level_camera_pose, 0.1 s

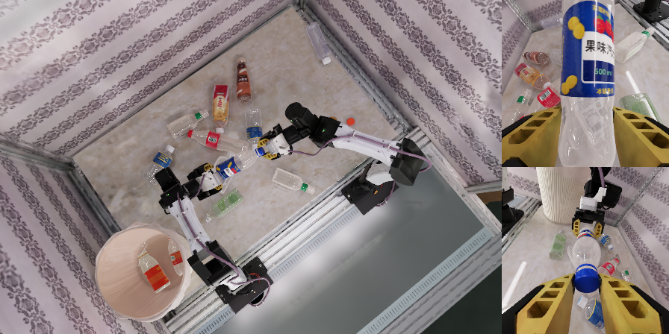R 40 1149 239, -83 42 -37, -52 -33 79, 29. L -126 1231 165, 64 59 50, 48 20 -85, 53. Camera 1368, 0 99 16, 100 0 0
R510787310417542463448467579029 L468808291564559550548520415053

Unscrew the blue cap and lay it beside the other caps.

R513786310418543462446460574000 L469807291565558549547520414013
